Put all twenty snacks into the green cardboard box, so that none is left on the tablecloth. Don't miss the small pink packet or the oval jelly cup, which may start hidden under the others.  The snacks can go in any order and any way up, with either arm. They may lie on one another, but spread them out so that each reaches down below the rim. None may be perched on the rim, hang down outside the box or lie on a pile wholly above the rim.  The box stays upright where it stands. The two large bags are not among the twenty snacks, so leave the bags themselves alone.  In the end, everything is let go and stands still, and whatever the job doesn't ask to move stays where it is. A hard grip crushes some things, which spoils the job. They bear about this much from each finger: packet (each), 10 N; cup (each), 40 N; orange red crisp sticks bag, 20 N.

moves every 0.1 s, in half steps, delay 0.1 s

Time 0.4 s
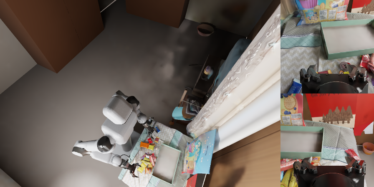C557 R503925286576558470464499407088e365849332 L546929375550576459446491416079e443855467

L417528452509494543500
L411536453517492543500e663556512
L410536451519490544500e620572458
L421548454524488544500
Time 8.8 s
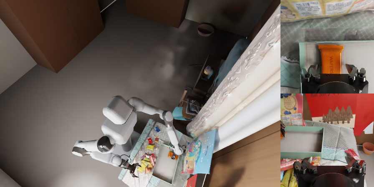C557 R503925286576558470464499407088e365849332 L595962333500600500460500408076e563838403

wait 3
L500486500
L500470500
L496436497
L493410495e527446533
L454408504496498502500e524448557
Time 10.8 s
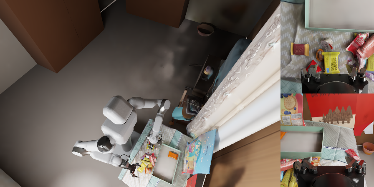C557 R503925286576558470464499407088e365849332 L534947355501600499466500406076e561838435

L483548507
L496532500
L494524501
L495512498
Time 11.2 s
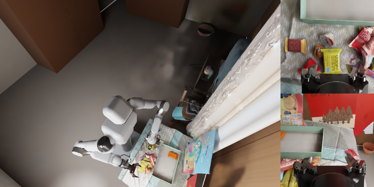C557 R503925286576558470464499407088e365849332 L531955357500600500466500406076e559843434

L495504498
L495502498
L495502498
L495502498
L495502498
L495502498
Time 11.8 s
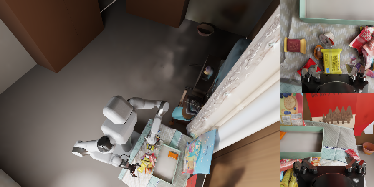C557 R503925286576558470464499407088e365849332 L531956357500600500466500406076e559843434

hold
hold
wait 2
L498506501500498500495
L496512500500496500495
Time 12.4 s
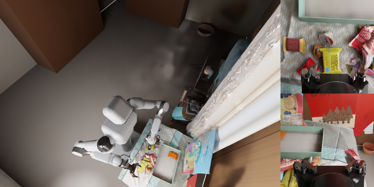C557 R503925286576558470464499407088e365849332 L530957357500600500466500406075e559844433

L496522502500496500495
L498530501
L501526502500500500495
L501518502500500500495
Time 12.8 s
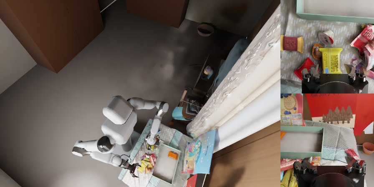C557 R503925286576558470464499407088e365849332 L530961356500600500467499405070e558845433

L501508502500500500495
L500504500500500500495
L500502500500500500495
L500502500500500500495
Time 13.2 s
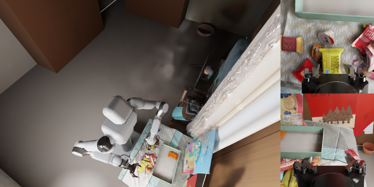C557 R503925286576558470464499407088e365849332 L530963357500600499467499405063e557846432

L500500500500500500495
L500500500500500500495
L500500500500500500495
hold
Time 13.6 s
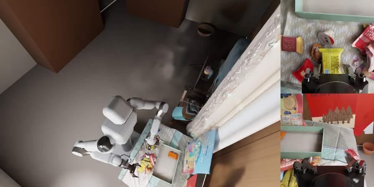C557 R503925286576558470464499407088e365849332 L530963357500600499468499405057e557846432

hold
hold
L500476500
L500452500
L511418494
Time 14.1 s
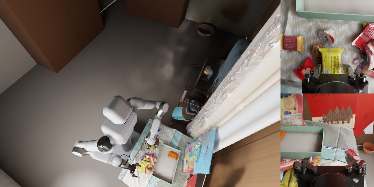C557 R503925286576558470464499407088e365849332 L529960357500600500467500406056e558845433

L519396490
L518430488
L510474490
hold
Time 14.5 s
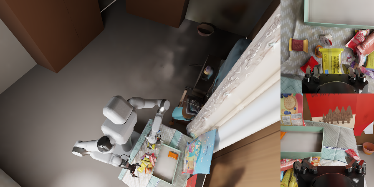C557 R503925286576558470464499407088e365849332 L531946356500600499467499406056e561839436

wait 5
L520482494500504500500
L536466487
L582470472497504499500
L610484464497506499500
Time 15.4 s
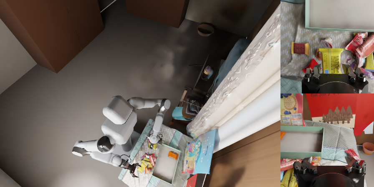C557 R503925286576558470464499407088e365849332 L536942354499600500464499407056e562836435

L634494462
L630498459501502497500
L620526461
L612550463501502497500
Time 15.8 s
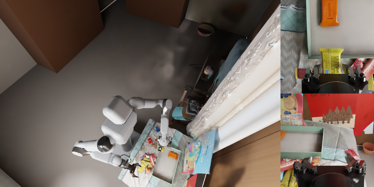C557 R503925286576558470464499407088e365849332 L560942347499600499461499408056e565833431

L570572483e491536457
L532582496e485544467
L499572503
L497550504
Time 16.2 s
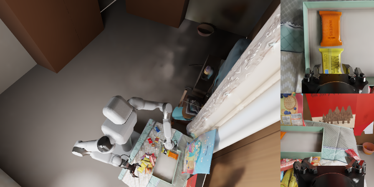C557 R503925286576558470464499407088e365849332 L572954343500600499460499408056e564837423

L499532503
L496526502
L496516500500502500513
L496510500500502500513e506492490
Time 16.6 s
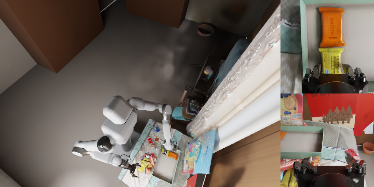C557 R503925286576558470464499407088e365849332 L572960343500600499460499408058e563840421

L496506502501500502509e506490490
hold
hold
hold
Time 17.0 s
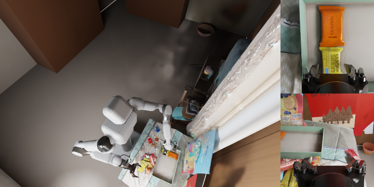C557 R503925286576558470464499407088e365849332 L572961343499600500460499408068e563839420

hold
L498488501
L498474501
L500444500
L502424499
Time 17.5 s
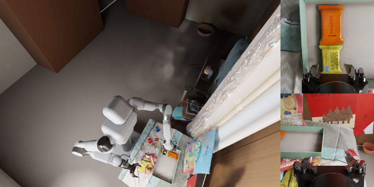C557 R503925286576558470464499407088e365849332 L571957344499600501460500409068e564837422

L474414507492516498500
L442416520486534499500
L408454536489540501495
L394488544496540500495
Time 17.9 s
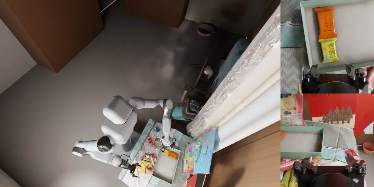C557 R503925286576558470464499407088e365849332 L565942347500600495447496415068e566830431

L405522540503540501500
L430540531507538501500
L463540515509530500500
L479534507509526500500e516486453
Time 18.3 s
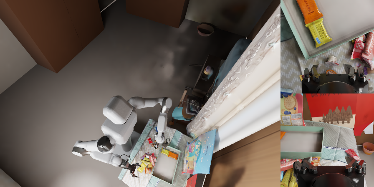C557 R503925286576558470464499407088e365849332 L549946353500600497426498433064e565830435

L496526502504514500500e518476458
L506516503
L507508505
Le505492493
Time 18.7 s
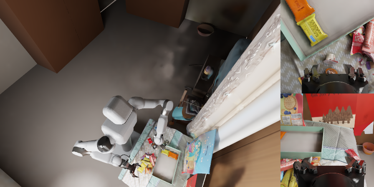C557 R503925286576558470464499407088e365849332 L548951354500600500420500440064e567828429

Le505492493
hold
hold
hold
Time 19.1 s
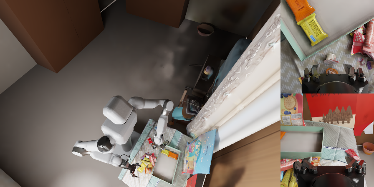C557 R503925286576558470464499407088e365849332 L548951354500600500420500440064e567828428

L500506500500508500495
L498512501500516500495
L499532503500510500500
L501548502e505498463
L499546507502500499495e507492458
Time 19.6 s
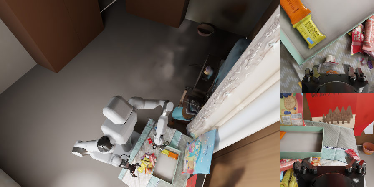C557 R503925286576558470464499407088e365849332 L547955354499600499416499445060e567828426

L505532509504502498495
L505516504502500499495
L501508502500500500495
L498504501500500500495e507484483
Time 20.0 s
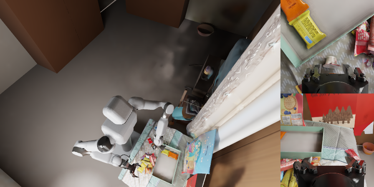C557 R503925286576558470464499407088e365849332 L548961354500600500416500446054e568828421

L499504503500500500495e507484483
L504500503502502499495
L504500503500500500495
L500500500500500500495
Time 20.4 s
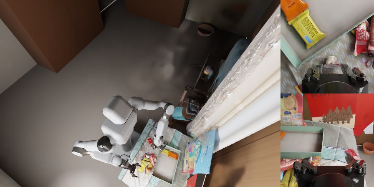C557 R503925286576558470464499407088e365849332 L548961354500600500416500446047e569826419

L499500503500500500495
L498500501500500500495
L498500501500500500495
L500498500500500500504
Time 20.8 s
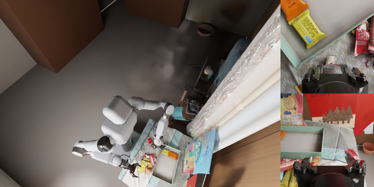C557 R503925286576558470464499407088e365849332 L548961354500600500416500446045e569826419

L500496500
L500496500500500500495
L500498500500500500495e506480478
L500500500500500500495e506480478
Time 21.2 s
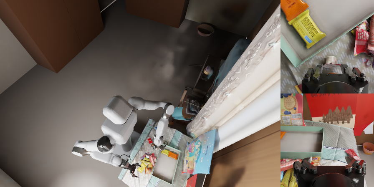C557 R503925286576558470464499407088e365849332 L547961354500600500416500445046e569825419

L503500501500502500495
L502500499500500500495
L502500499500500500495
L500500500500500500508
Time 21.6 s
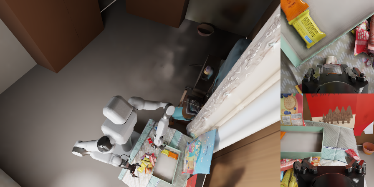C557 R503925286576558470464499407088e365849332 L547961355500600500416500446045e570823417

hold
hold
hold
L500478500
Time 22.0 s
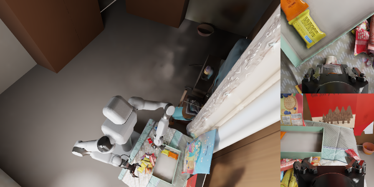C557 R503925286576558470464499407088e365849332 L547961355500600500416500446045e570823417

L500456500
L505430493497494499500
L508414485494488501500
L517424464489476501500e507454521
